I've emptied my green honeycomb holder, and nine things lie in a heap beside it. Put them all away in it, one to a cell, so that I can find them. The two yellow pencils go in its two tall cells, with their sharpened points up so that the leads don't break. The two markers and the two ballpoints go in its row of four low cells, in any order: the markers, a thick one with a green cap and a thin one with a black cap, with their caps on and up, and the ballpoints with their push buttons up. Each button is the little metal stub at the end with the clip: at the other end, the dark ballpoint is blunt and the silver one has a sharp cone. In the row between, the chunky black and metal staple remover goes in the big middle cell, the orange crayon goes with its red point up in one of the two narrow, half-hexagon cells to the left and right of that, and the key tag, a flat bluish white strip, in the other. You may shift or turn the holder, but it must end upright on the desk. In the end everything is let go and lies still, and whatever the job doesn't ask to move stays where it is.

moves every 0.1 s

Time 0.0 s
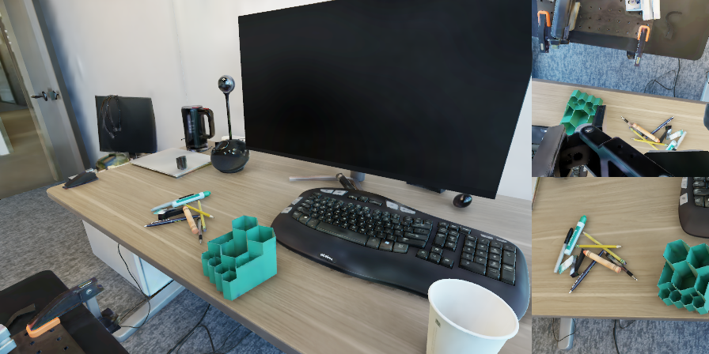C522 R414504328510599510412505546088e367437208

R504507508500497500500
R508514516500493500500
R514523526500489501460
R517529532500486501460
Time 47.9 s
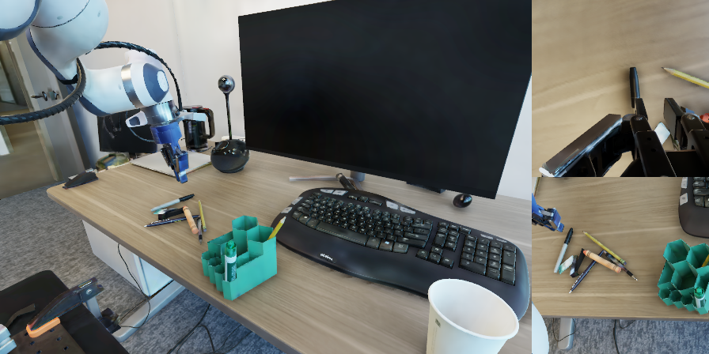C522 R436582442514599502564493423024e420477327

R501532512499494509500
R502530509499495508500
R503525507499496506500
R503523505499497505500
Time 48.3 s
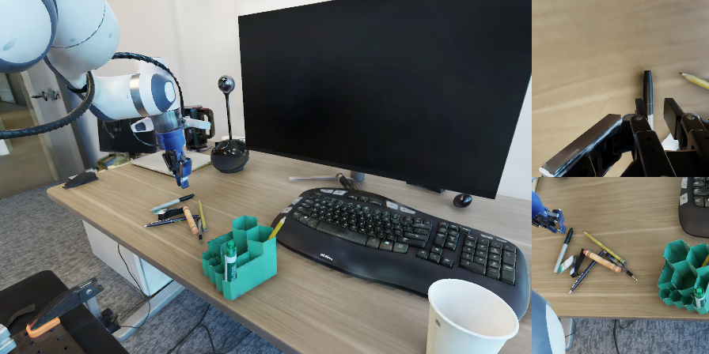C522 R435587444508600503568497426024e421483328

R503522503498498505500
R503522502498498505500
R504523501498498505500
R504523500498498504500
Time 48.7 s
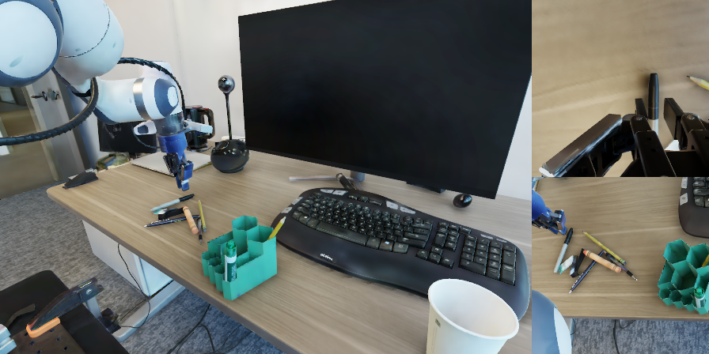C522 R434589445505600504569499428024e422485329

R504520499498498504500
R504517499498499503500
R504515499498499503500
R504514499
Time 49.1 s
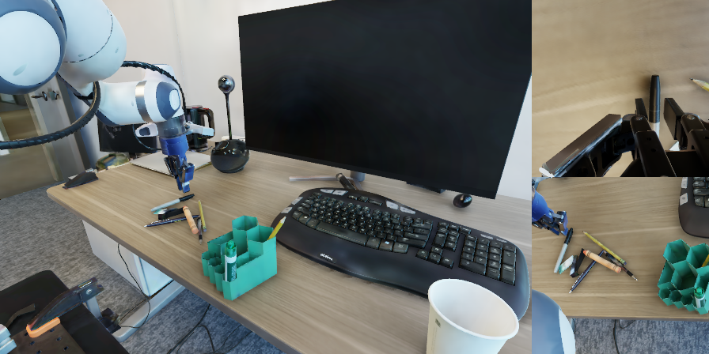C522 R435590445504600504569500428024e422487329

R504513499
R504514498
R504512500
R504507502
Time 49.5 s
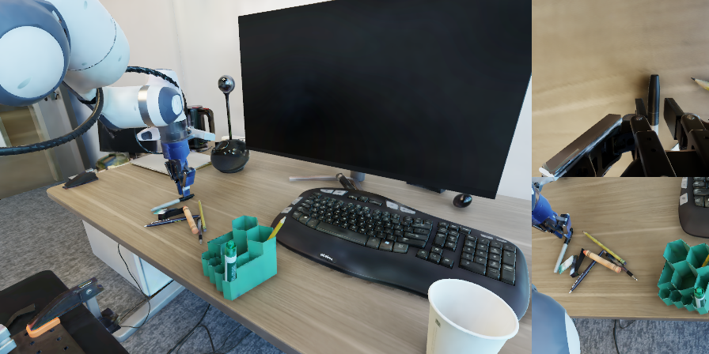C522 R435594444502600501570499429024e422490329

R504501503
R502496503
R501495502
R500496501
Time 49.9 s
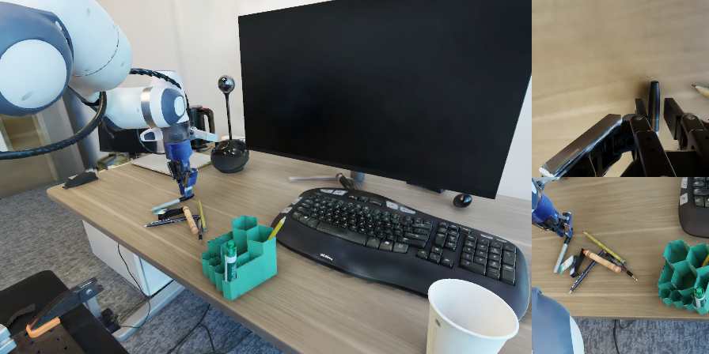C522 R436594445502600502570500428024e422492329

R499498499
hold
hold
hold
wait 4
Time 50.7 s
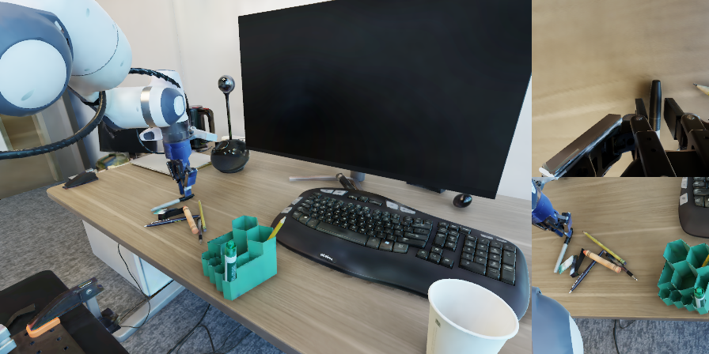C522 R435594445502600502570500429024e422492330

hold
R501498499
R502498500
R502498500
R502498500
R502498500
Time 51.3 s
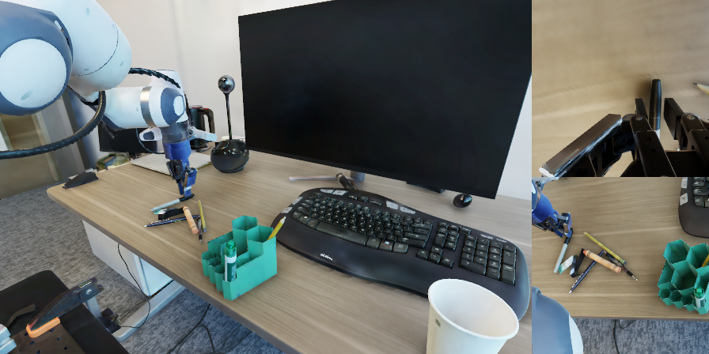C522 R435594445502600502570500429024e422492330

hold
hold
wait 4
R501502501
R503504501
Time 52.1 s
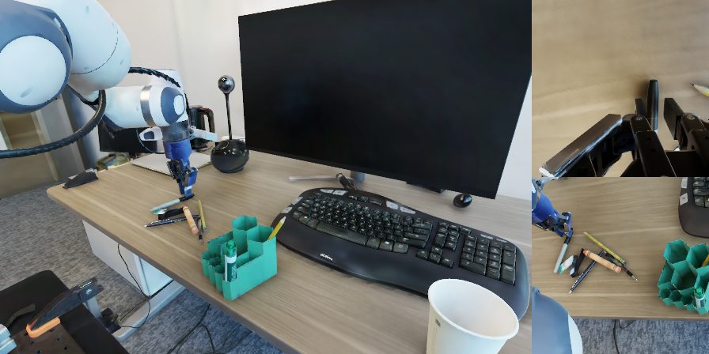C522 R436594445502600502570499429024e422491329

R503506501
R502507502
R500508503
R499508503
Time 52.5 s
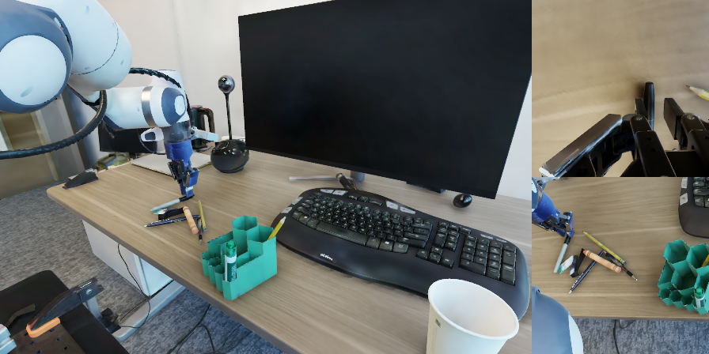C522 R437594444503600501570499429024e422491329

R499509503
R499510504
R499511504
R499511505
R499510505
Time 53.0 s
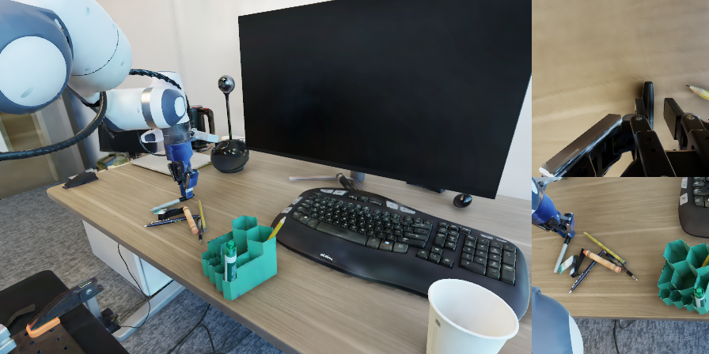C522 R437595444503600501570498429024e422492329

R499509506
R499508506
R498508505
R499508505
R499507506
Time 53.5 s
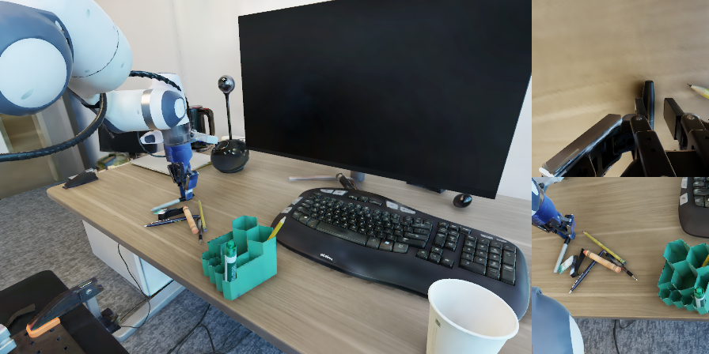C522 R436596443503600500570498429024e422492330

R500505506
R500504506
R500504507
R500504506
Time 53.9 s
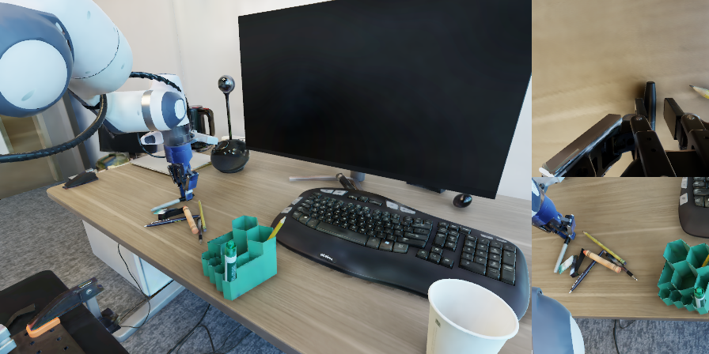C522 R436597444503600501570499429024e422493330

R500503505
R500502504
R500501503
hold
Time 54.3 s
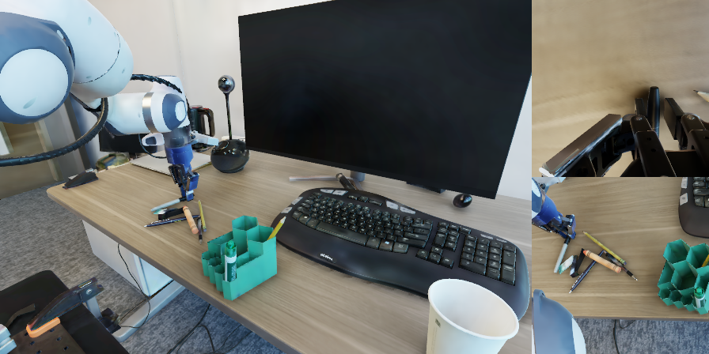C522 R436597445503600502570500428024e421494330

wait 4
R499500498
R499500498
R499500498
R499500498
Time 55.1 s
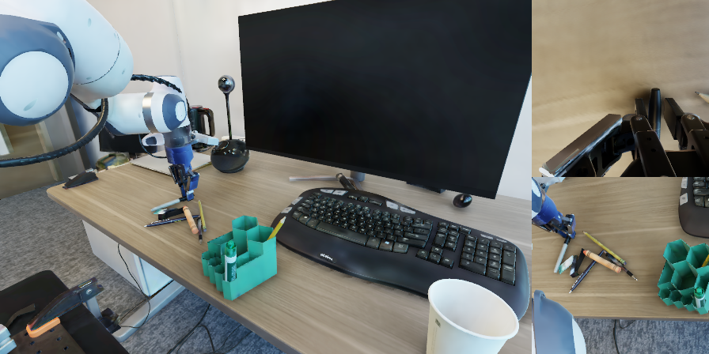C522 R436597445503600502570500428024e421495330

R499500498
R499500498
R499500498
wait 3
R500500498
R500500498500500500477
R500500498500500500477
R500500498500500499480
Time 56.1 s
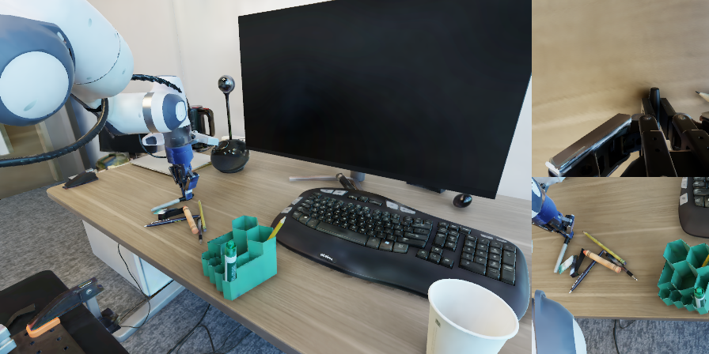C522 R436597445502600502570500428011e421495330

R500500498500500499489
R500500498500500499489
R500500498500500499489
hold
hold
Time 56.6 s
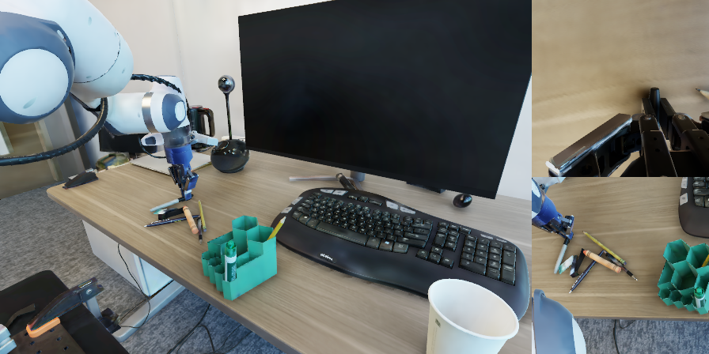C522 R436597445502600502570500429011e422494330

hold
R502500500
R502500501
R502500501
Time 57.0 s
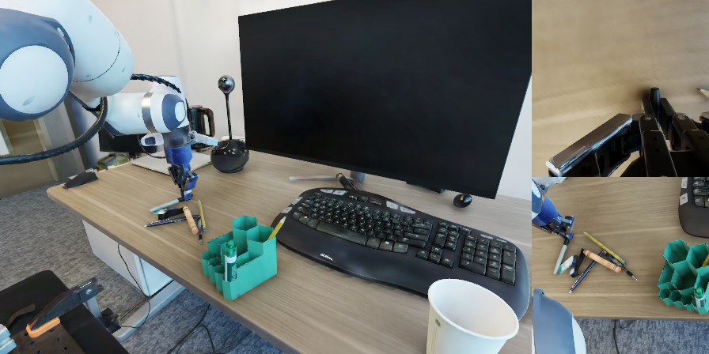C522 R436597445502600502570500429011e422493330

R502500501
R502500501
R502500501
R502500501
R502500501
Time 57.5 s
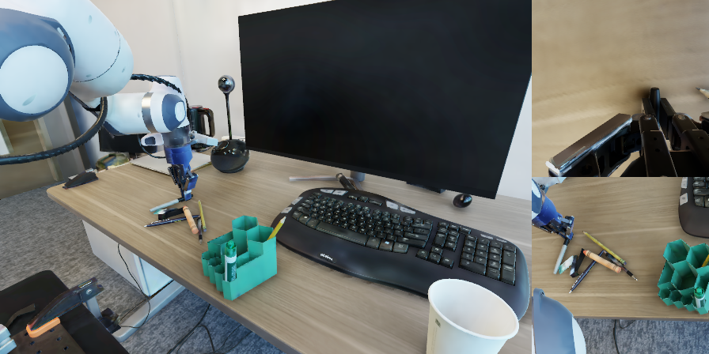C522 R436597445502600502570500428011e422493330

R502500501
R502494501
R502487501
R503477498500501498490
R503467495499503497490
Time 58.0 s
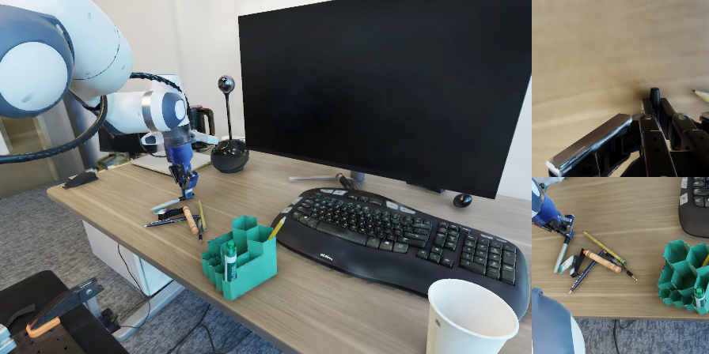C522 R437596445504600502569499428011e422491329

R504460486499507492490
R506457478498511489490
R509458468497514485490
R510460462497516482490
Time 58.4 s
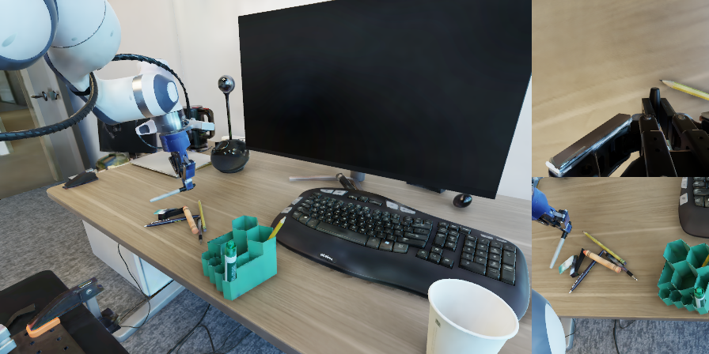C522 R440586440515599500560491420011e421480328

R511462458497518481490
R510463457497518480490
R510463456497518480490
R509462455497519480490
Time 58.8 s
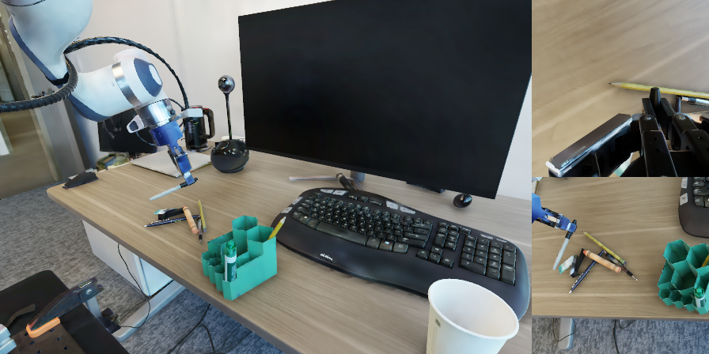C522 R445578430534594493541479411011e416467325

R509461455497519480490
R508461456496519479490
R508462456496519479490
R507464457496519480490
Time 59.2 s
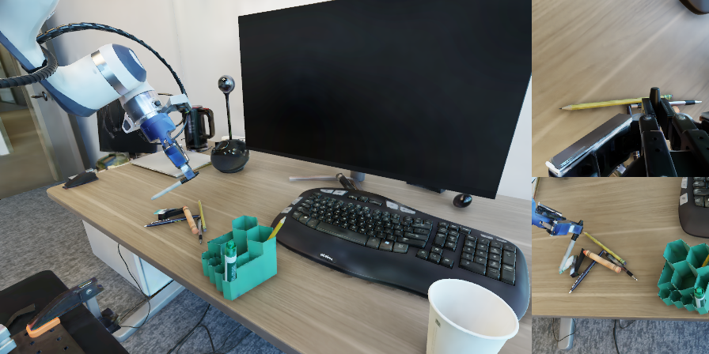C522 R450569418551584482516470406011e410459322

R508468458497519480490
R509471457497519480490
R509475457497518480490
R509477456497518480490
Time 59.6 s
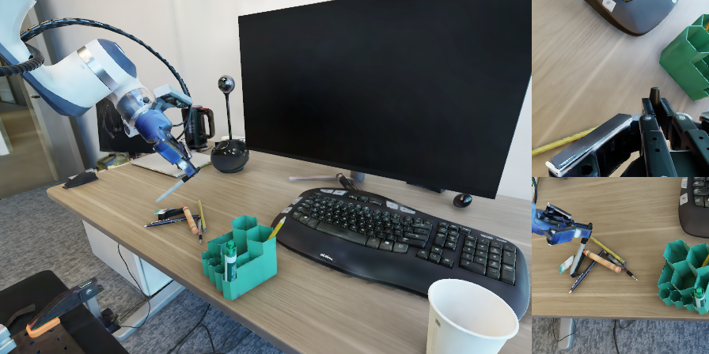C522 R456562405562572468490467406011e405456321

R508479456497518480490
R508480457497518480490
R507480457497518480490
R507480458497518480490
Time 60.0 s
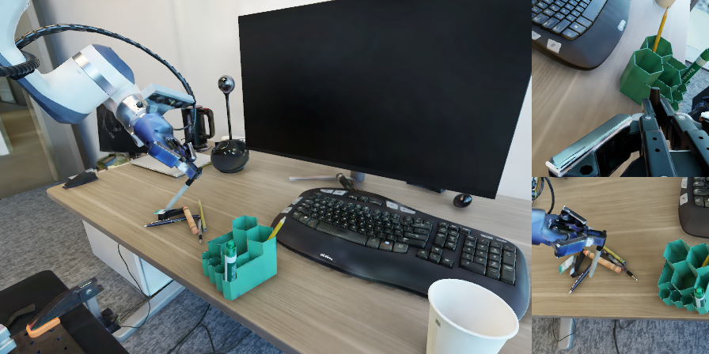C522 R461558393568559455468469411011e403456321

R507481459497518480490
R507482460497518480490
R507484461496518480490
R507486462496518480490
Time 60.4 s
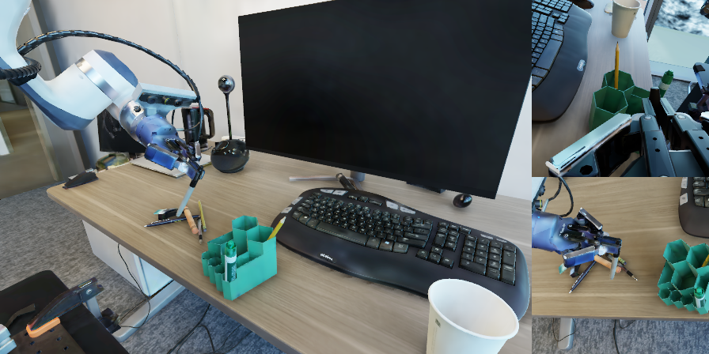C522 R466552379568543441445477420011e401456321

R507489463496519480490
R506490463496519480490
R505493463496520481490
R503496464497520481490
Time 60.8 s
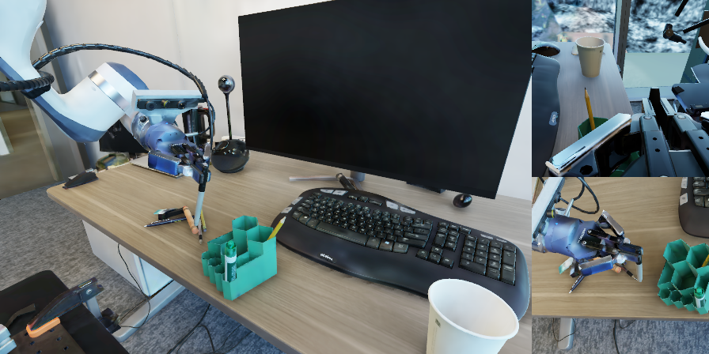C522 R472547363563524426426491434011e402459323

R501501467497520483490
R499505472498518485490
R496507480498516488490
R494510486499514490490
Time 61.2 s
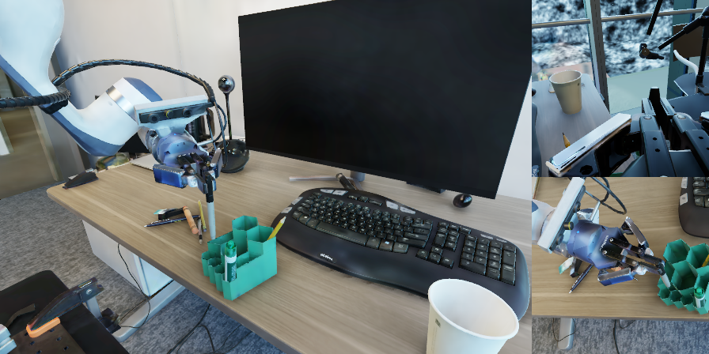C522 R476547352554512417416504446011e403464325

R492512491499513492490
R491513494500511494490
R491513497500510496490
R490512500500509498490
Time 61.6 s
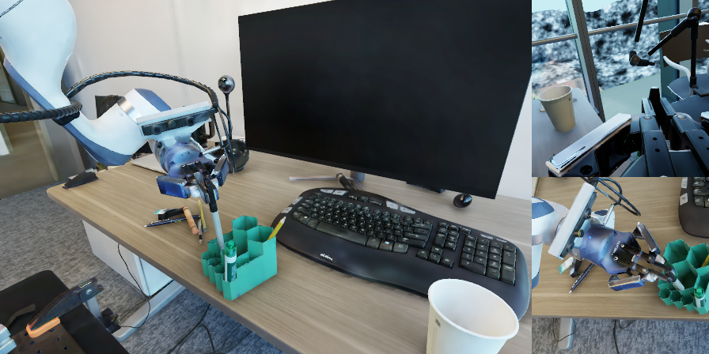C522 R478548348549507413413512452011e405468327

R489513503500508499490
R489514504500507499490
R489515505500507499490
R488516505500507500490
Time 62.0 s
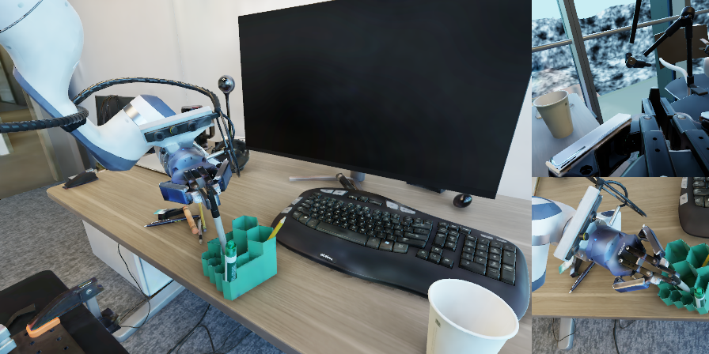C522 R478550347546505411412515455011e405471328

R488514506500506501490
R488511506500506502490
R488508507500505502490
R487507507500505503490
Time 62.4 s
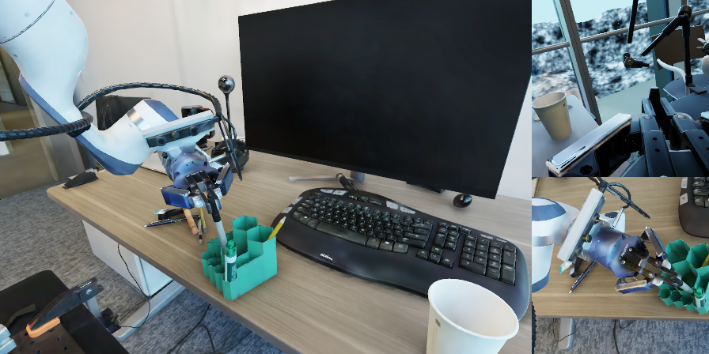C522 R478552346545504411411516457011e406473329

R487507507500504503490
R487507507500504503490
R490507507501503503490
R493505508501502502490
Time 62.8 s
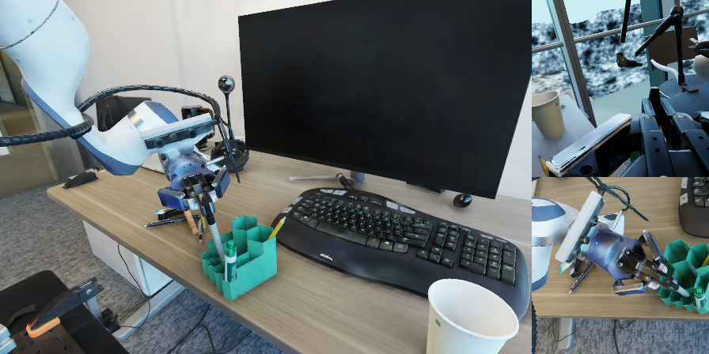C522 R476553347542504409410515459011e406475330

R497502506
R500500504
R501499502
hold
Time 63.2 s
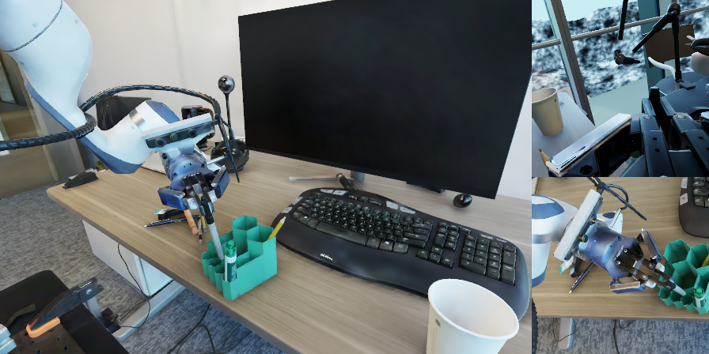C522 R475554348541506409409515460011e407476330

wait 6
R500497497
R500495496
R500493496499500500490
R499492495
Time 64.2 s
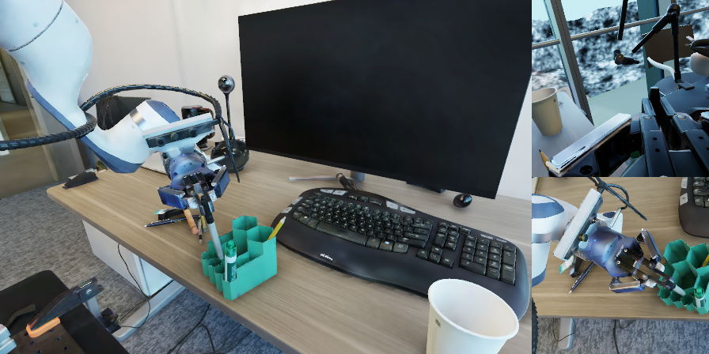C522 R475553348540505409409514461011e407476330

R500492496
R500493496
R500496497
R500498497
R501502497
R501505497
R501509497
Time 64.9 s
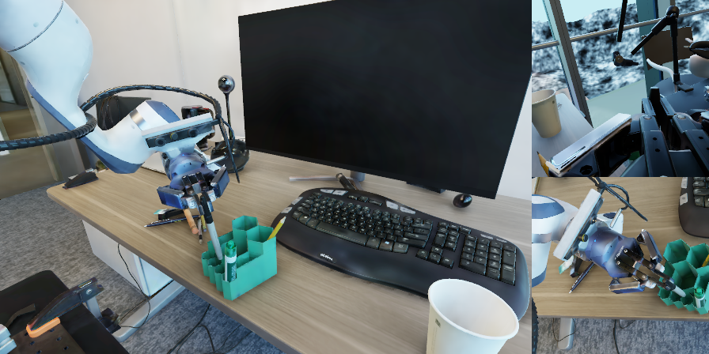C522 R475553348540505409409514461011e407477330

R501512498
R501514499
R502516500
R503517502
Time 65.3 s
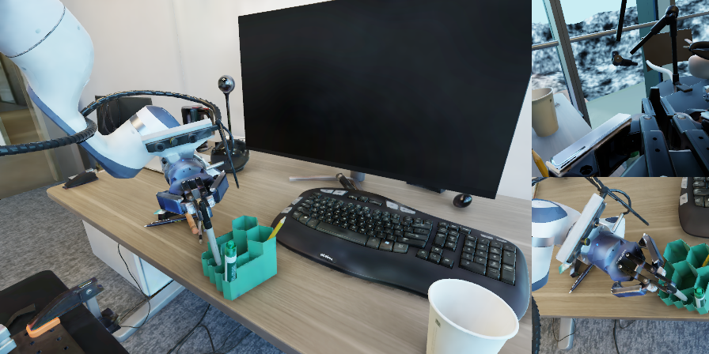C522 R474556347540503408409513461011e407478331

R504519504
R504522506
R505524507
R505521506
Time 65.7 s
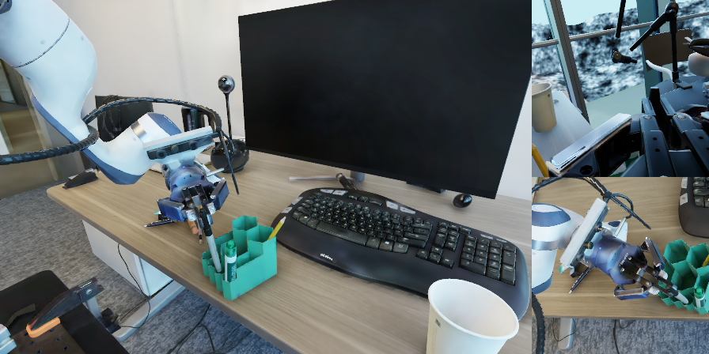C522 R474559347540503409409512460011e407481331

R506521506
R505520505503499499490
R505519505503499499490
R505517505503499499490
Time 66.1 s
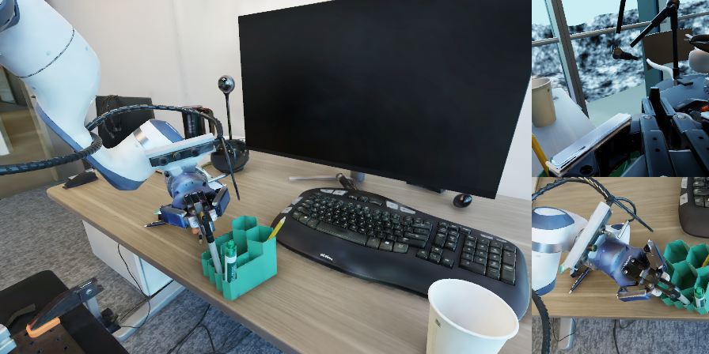C522 R475562347541502409409512460011e407484332

R505517505503500499490
R505517505503500499490
R504516504504500499490
R503513503503500499490
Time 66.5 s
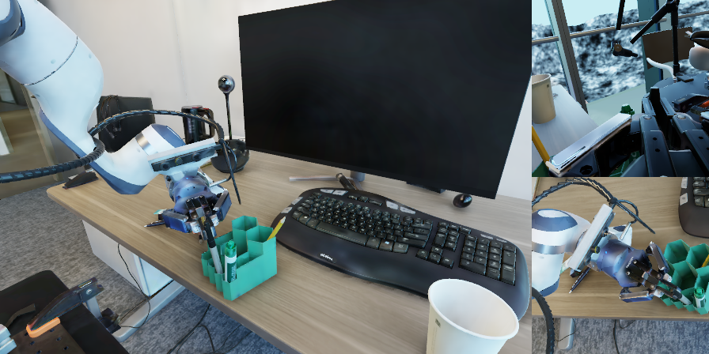C522 R475565348540502409409512460011e408487332

R502511502503500499490
R502509502503499499514
R502508502503499499508
R503508502504499499508
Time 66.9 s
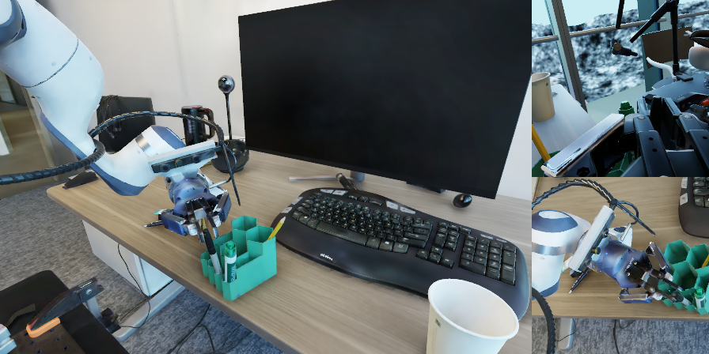C522 R475566348540502409409512460019e408487332

R503507502504500499500
R503507502504500498500
R503506502503500498500
R502505501
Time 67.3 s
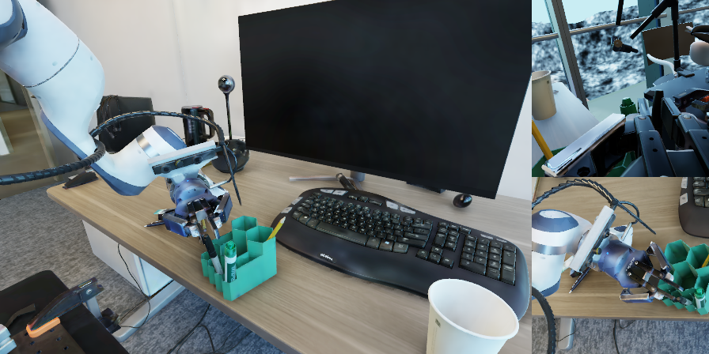C522 R475567348541504409409513460019e408487332

R501503501
R500502501
hold
hold
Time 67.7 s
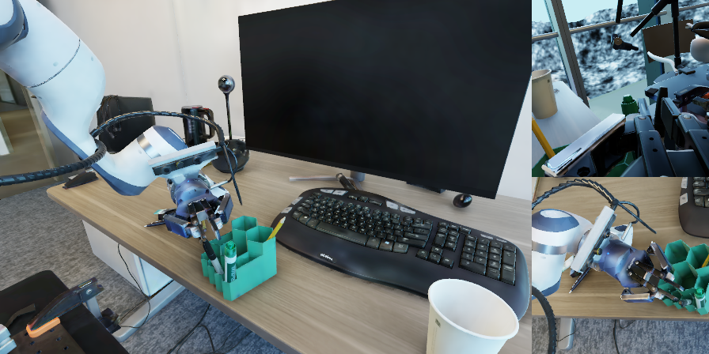C522 R475567348541505409409514460019e408488332

hold
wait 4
R498498505
R495496510
R491494520500500501500
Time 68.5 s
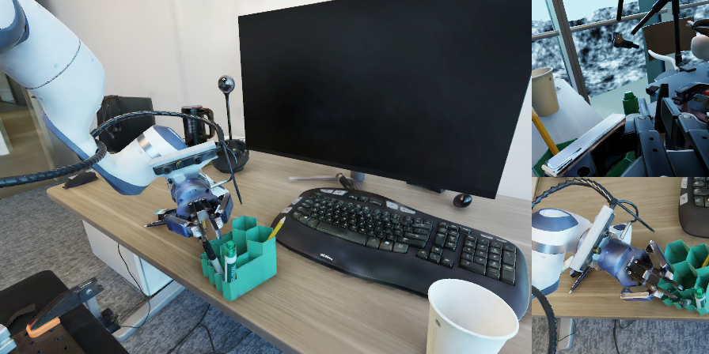C522 R475568350541506409410515460019e408489333

R486491527
R483486533503500504500
R481482537505499506500
R480480540511498509500
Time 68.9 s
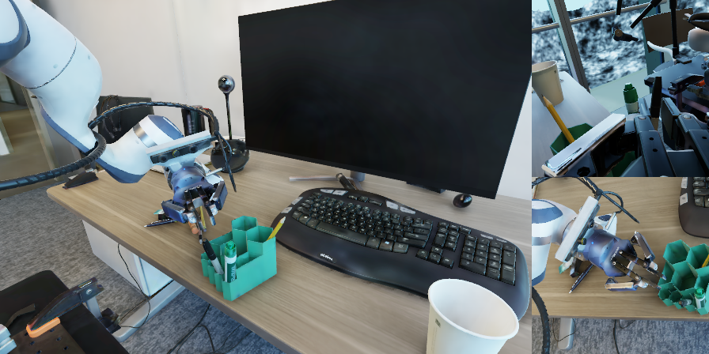C522 R471566359541512410409515460019e407490333

R479479542514498511500
R478484543518497514500
R478490545520497515500
R485494532515497512500
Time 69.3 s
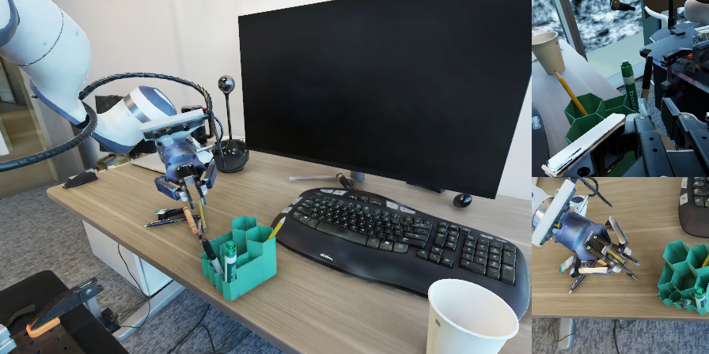C522 R465563372541532414409513461019e406487332

R486500532515497512500
R486505533516496513500
R488506527513496511500
R486505531515496512500
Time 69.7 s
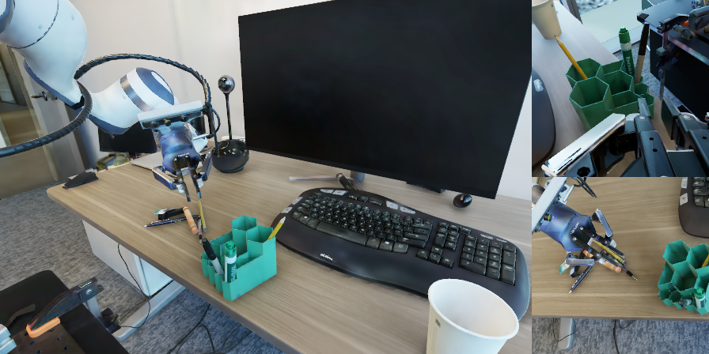C522 R461564380539547421408511462019e407483332

R483504535516496513500
R485503529514496511500
R484503531515496511508
R483505534517495512508
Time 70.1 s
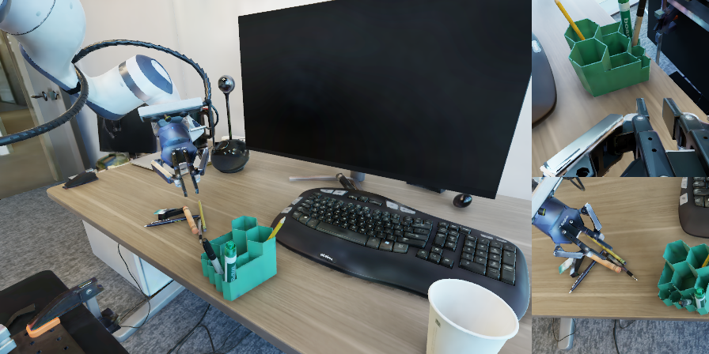C522 R457567390535563430408508461021e408480331

R485504526513496510505
R484506527514496511500
R482510529516495512500
R484509522513495510500
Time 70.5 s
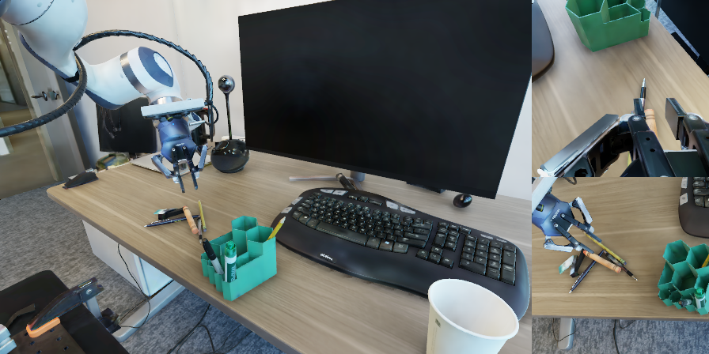C522 R453570401529577443408506461027e410478330

R483512521513495510500
R481515523515494511500
R483512517512495509500
R484515515512494509500
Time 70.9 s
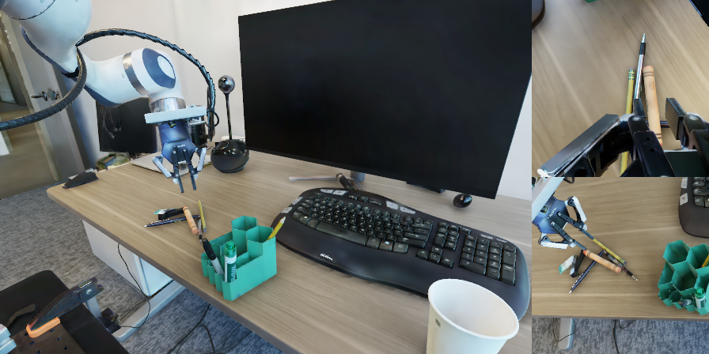C522 R449576412521588459408504460027e412476329

R484516513512494509500
R485515510510494508500
R488516503508494507500
R490515499506494506500
